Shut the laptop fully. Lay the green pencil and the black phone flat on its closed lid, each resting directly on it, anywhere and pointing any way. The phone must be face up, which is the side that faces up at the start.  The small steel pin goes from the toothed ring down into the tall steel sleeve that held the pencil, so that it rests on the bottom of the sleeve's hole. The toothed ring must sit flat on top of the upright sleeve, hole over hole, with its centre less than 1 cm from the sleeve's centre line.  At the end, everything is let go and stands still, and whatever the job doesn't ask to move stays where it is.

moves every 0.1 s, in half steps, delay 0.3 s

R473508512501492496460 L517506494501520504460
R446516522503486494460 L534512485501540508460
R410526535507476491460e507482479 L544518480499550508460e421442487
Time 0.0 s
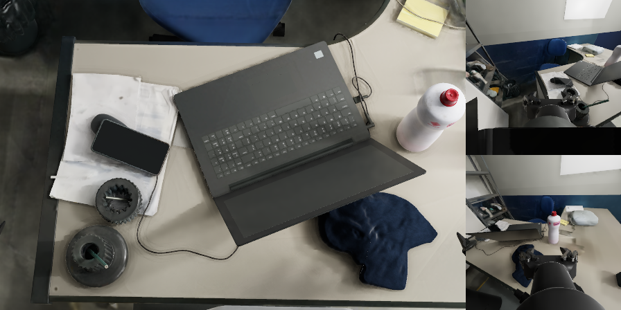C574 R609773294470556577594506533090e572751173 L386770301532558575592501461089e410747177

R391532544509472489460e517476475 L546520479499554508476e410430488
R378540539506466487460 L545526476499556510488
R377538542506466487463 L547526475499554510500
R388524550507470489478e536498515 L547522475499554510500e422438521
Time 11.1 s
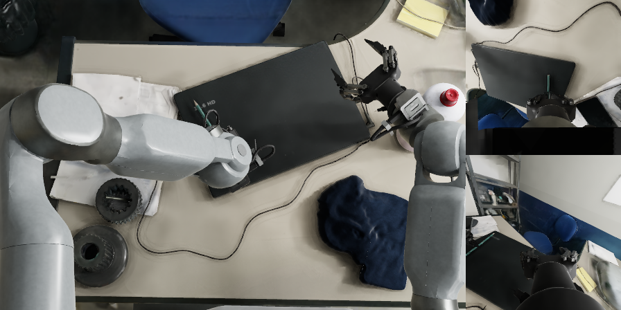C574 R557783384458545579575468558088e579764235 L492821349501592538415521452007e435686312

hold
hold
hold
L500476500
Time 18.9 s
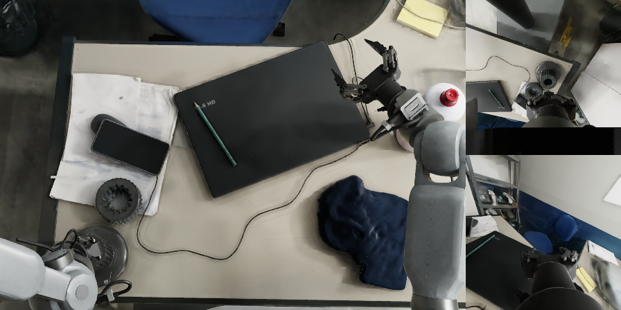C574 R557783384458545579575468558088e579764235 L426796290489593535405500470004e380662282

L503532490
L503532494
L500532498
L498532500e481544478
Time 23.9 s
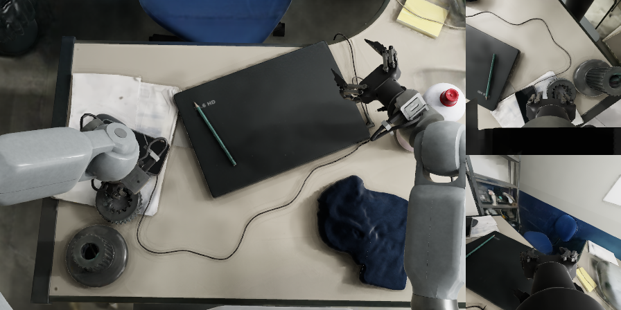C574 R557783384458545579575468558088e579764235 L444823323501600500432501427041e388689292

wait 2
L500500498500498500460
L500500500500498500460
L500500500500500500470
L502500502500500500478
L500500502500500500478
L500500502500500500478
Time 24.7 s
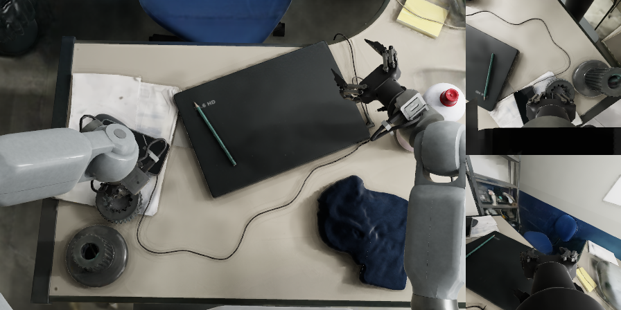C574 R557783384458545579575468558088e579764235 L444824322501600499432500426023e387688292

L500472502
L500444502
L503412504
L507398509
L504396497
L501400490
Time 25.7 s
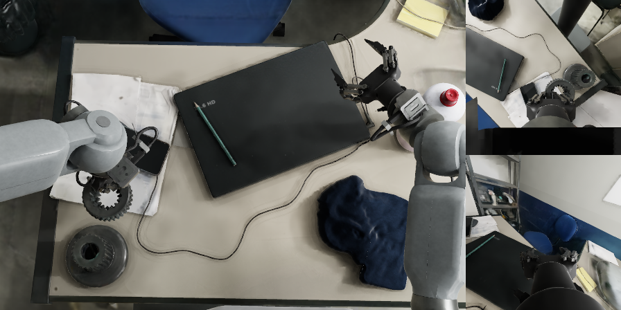C574 R557783384458545579575468558088e579764235 L442800319501600499433500426023e379676284

L474498413
L476498417
L489512447
L499524476
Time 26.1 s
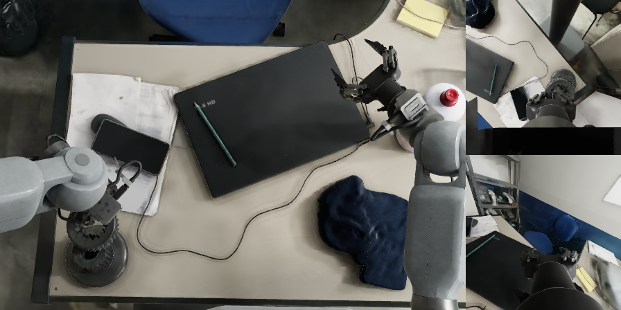C574 R557783384458545579575468558088e579764235 L436797302501600499433500426023e370675272

L502516498
L498504500
hold
hold
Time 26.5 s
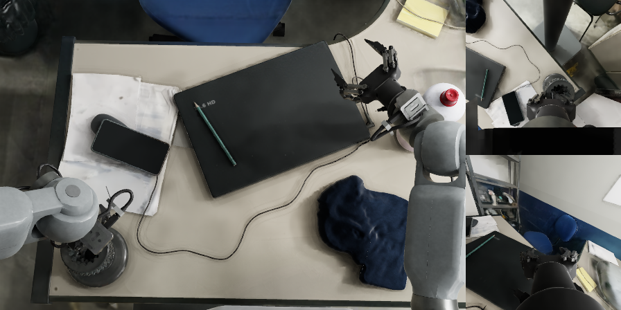C574 R557783384458545579575468558088e579764235 L433800293502600499432500426023e366676266

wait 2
L500502502
L500506502
L500510502
L500510500
L500506498
hold
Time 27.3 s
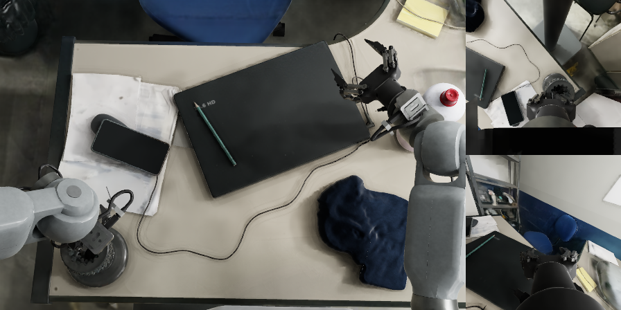C574 R557783384458545579575468558088e579764235 L433801293501600499432500426023e367676266

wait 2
L500502500500500500540
L500502500500500500540
L500484498500500500540
L500466498500500500540
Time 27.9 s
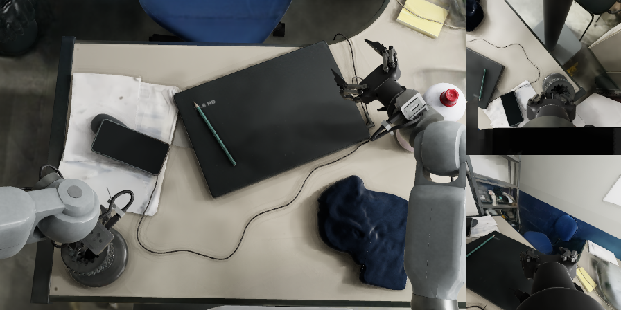C574 R557783384458545579575468558088e579764235 L433802293501600499432500426027e367676266

L502440502500500498529
L505422503500500498517
L509440549499490492505
L515466591498482486500
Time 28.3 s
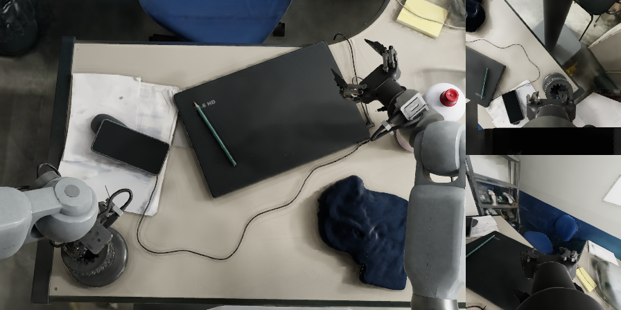C574 R557783384458545579575468558088e579764235 L433795293501600499432500426084e366675264

L508498626498476486500
L507518634498476486500
L502540631496476486500
L504550627496476486500
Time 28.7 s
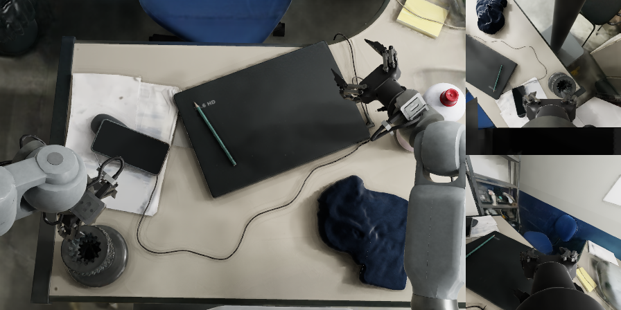C574 R557783384458545579575468558088e579764235 L436787308510600498440504420089e366673265

L503558619496476488500
L502560613496476488500
L499550591497480490500
L496540573499484492500
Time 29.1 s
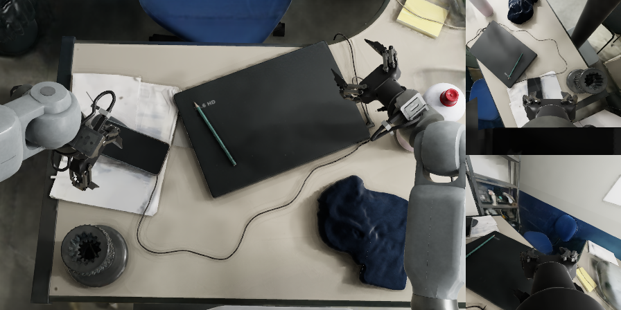C574 R557783384458545579575468558088e579764235 L438794329519598497452507412089e373676276

L498522541499492496500
L496510515
hold
hold
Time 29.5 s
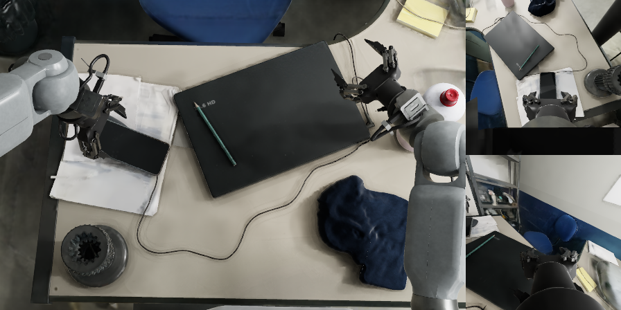C574 R557783384458545579575468558088e579764235 L439803347526597498464508407089e380682286

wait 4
L506522497
L511544494500500502500
L515564490
L513570492503498504500
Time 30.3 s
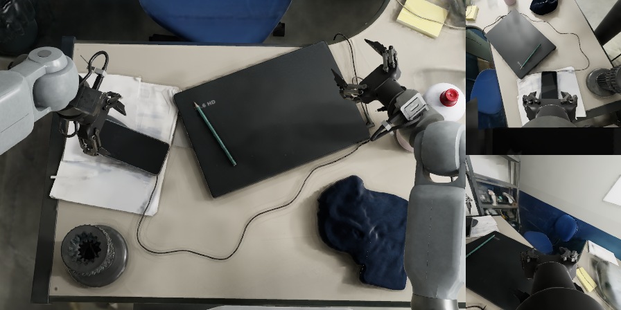C574 R557783384458545579575468558088e579764235 L439804347526597498464508407089e381683287

L505558493
L505542495
L502530502e523502519
L502528502e523498521
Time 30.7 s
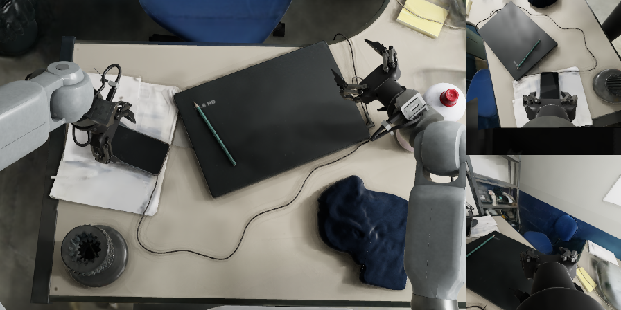C574 R557783384458545579575468558088e579764235 L443815346525597499464509407089e385688290

L496516501
L494504503
hold
hold
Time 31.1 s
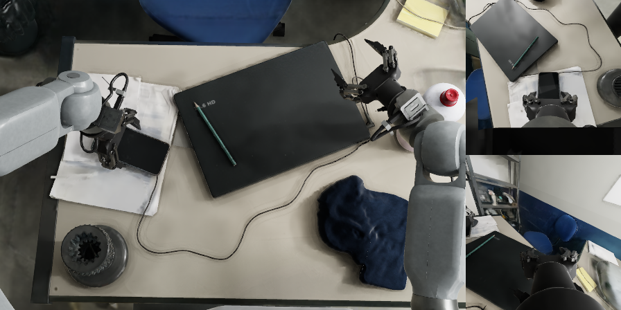C574 R557783384458545579575468558088e579764235 L444822345525597499464508407089e389690293

hold
L498500502500500500460
L500500502500500500460
L500500500500500500460
L500500500500500500460
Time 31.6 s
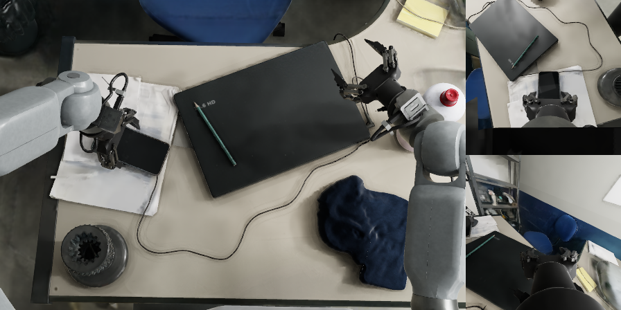C574 R557783384458545579575468558088e579764235 L444822345525597499464508407080e389690293

L500500500500500500460
L500500500500500500460
L500476500
L500452500
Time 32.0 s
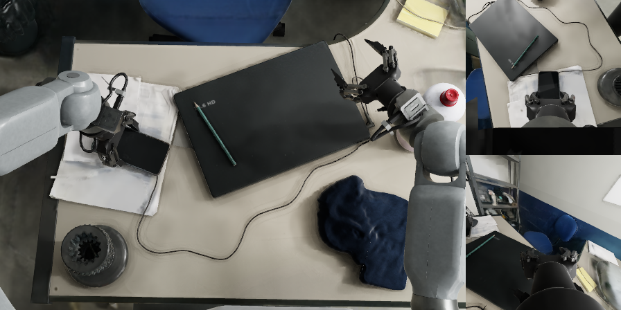C574 R557783384458545579575468558088e579764235 L444822345525597499464508407078e389690293

L519426507500496498490
L540414513500494498490
L586442520499486494490
L617474528499478490490
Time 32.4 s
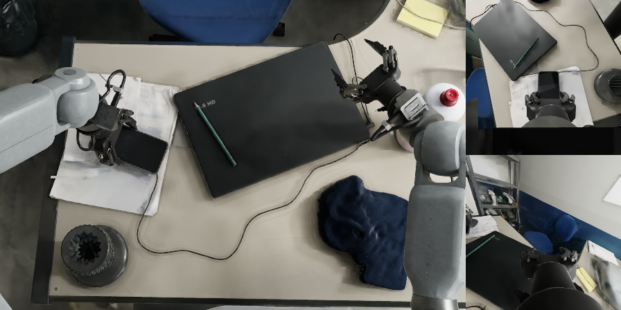C574 R557783384458545579575468558088e579764235 L443817345524597499465508407078e388687292

L633496526496476488490
L625500527497476490490
L626500531497474490490
L627500531497474490490
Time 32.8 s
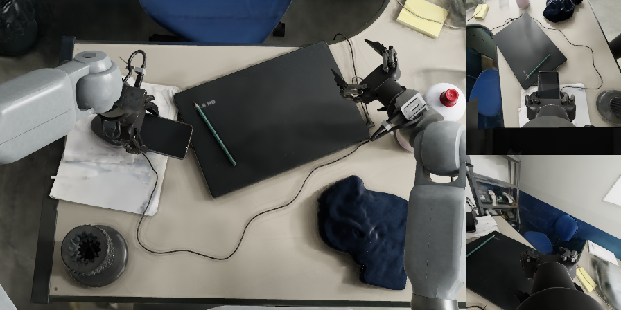C574 R557783384458545579575468558088e579764235 L461807349528596501477507403078e392685296

L627500531497474490490e578518538
L627498531497474490490e584512535
L622498531499476492490
L620498536499474490490
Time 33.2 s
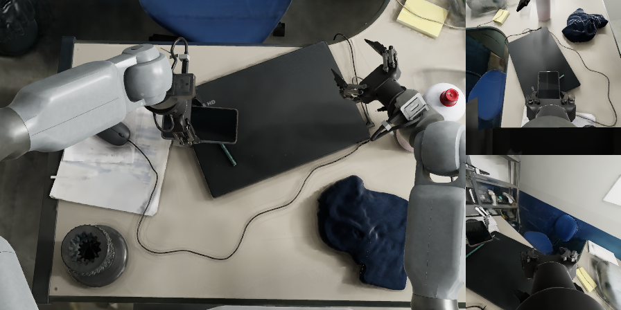C574 R557783384458545579575468558088e579764235 L490808355535593504499505400078e407693304

L613516527497476490490
L602528524497480492490e591526516
L555552515497488496490e574516510
L512566512
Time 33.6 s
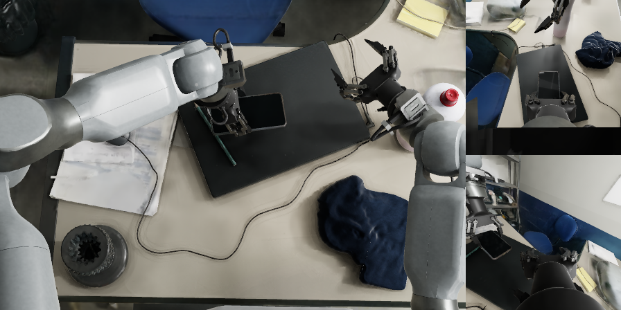C574 R557783384458545579575468558088e579764235 L511808360539592509515503401078e421697308

L488556512
L494540503
L504514501e516496502
L502504502e511488505
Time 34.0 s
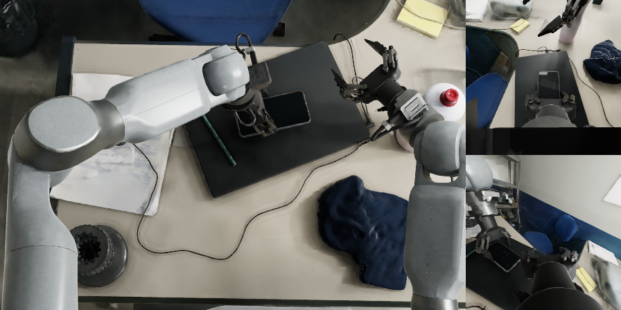C574 R557783384458545579575468558088e579764235 L521818362540591510522501402078e434702310

L499498504
L501496506
L503496504
L503496504
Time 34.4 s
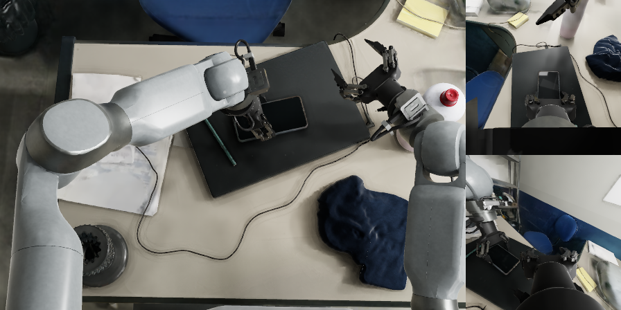C574 R557783384458545579575468558088e579764235 L520822362540591510522501402078e437704309

L502496502
hold
hold
hold
